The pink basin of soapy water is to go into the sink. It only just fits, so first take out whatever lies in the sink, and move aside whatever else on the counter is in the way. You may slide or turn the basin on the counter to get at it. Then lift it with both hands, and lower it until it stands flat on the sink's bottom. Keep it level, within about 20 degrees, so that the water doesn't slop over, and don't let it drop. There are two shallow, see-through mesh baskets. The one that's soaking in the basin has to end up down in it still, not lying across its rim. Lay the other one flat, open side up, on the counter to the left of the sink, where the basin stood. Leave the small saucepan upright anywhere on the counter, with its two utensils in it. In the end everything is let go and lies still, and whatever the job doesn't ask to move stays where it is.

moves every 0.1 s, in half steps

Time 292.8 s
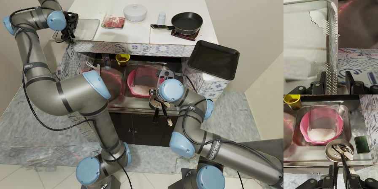C556 R527671371503583556600501494019 L395655458502597526494526404036

hold
hold
L500500500500500500464
L500500500500500500464
L500498500500500500464
L500500500500500500478
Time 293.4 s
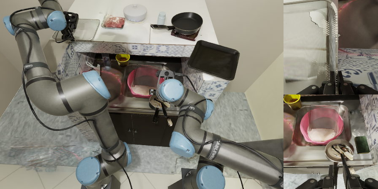C556 R527671371503583556600501494019 L395655459502597526494526404005

L500500500500500500493
hold
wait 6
L500482493
L501466486
L507434458
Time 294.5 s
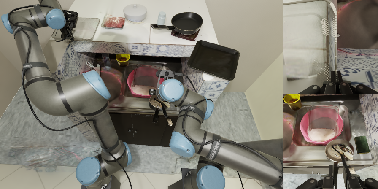C556 R527671371503583556600501494019 L395651457502597525494526403004

L511414436
L510434450
L503472480
hold
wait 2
L504498491
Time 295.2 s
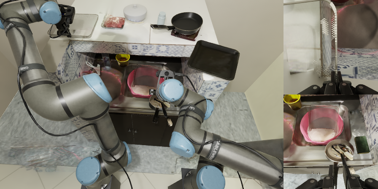C556 R527671371503583556600501494019 L397642450502597526494526404004

L520494467
L542488431
L565486396
L583492370
L594504348
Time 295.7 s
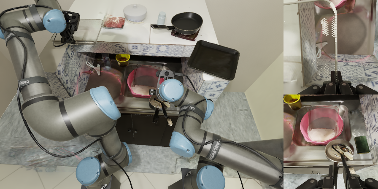C556 R527671371503583556600501494019 L407641433502597526494526403004

L599520334
L600538330
L594554338
L585564354
L571564376
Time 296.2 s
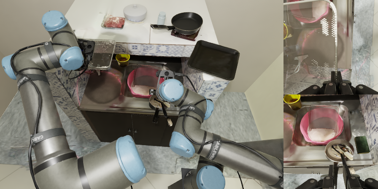C556 R527671371503583556600501494019 L430652393502597526494526404004

L555556404
L534536441
L515516474
L504502495
hold
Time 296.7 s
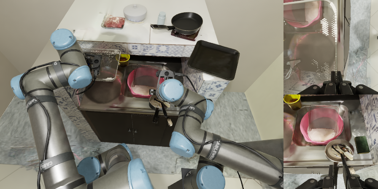C556 R527671371503583556600501494019 L436658383502597526494526404004

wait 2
L496506505
L491522518
L484548535
L476576552
L472600561
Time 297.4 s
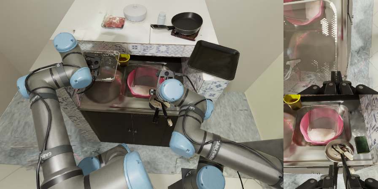C556 R527671371503583556600501494019 L433667390502597526494526404004

L470620567
L472638567
L476652562
L482662551
L487664538
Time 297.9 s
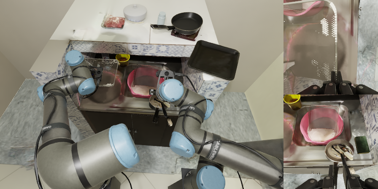C556 R527671371503583556600501494019 L427700404502597526494526404004

L494662525
L500654510
L506644499
L510628490
L514608485
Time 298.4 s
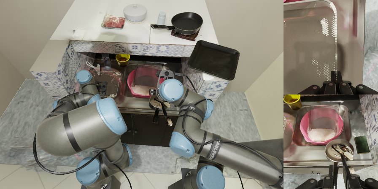C556 R527671371503583556600501494019 L427733406502597526494526404004

L513586482
L510564483
L506540489
L504518495
L501504498
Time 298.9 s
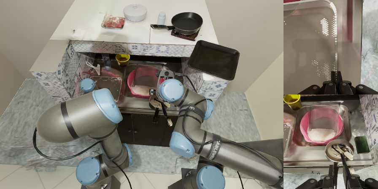C556 R527671371503583556600501494019 L429744403502597526494526404004

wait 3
L497506500
L495510504
L492512507
L492510507
L492508507
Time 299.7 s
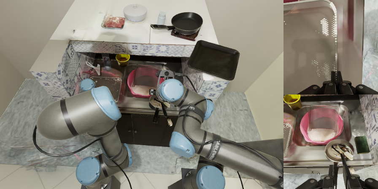C556 R527671371503583556600501494019 L428746404502597526494526404004

L494508505
L495506504
L495506504
L495506504
L495506504
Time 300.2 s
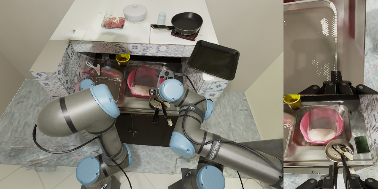C556 R527671371503583556600501494019 L427748405502597526494526404004

L495504504
L496504505
L496504505
L496504505
L495504504
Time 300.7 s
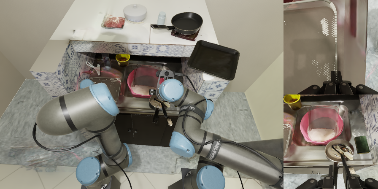C556 R527671371503583556600501494019 L427748405502597526494526404004

L495504504
L496504505
L496504505
L498506503
L496506502
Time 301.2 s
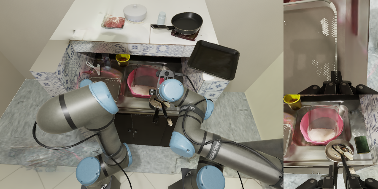C556 R527671371503583556600501494019 L426750406502597526494526404004

L498504503
L499502502
L499502502
hold
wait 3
L500500500500502500519
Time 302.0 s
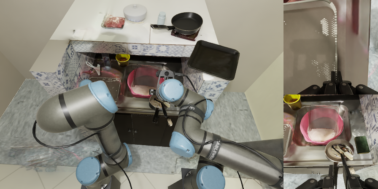C556 R527671371503583556600501494019 L425750406502597526494526404004

L500498500500502500519
L500498500500502500519
L500498500500500500508
L499474494
L500448487
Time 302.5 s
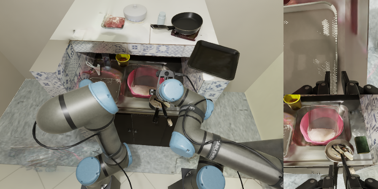C556 R527671371503583556600501494019 L425748405502597526494526404022

L499418474
L501406466
L502396457
L506394452
L507394448
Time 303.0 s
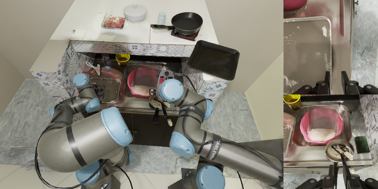C556 R527671371503583556600501494019 L426728398502597526494526404022

L507394448
L505432466
L502472487
hold
hold
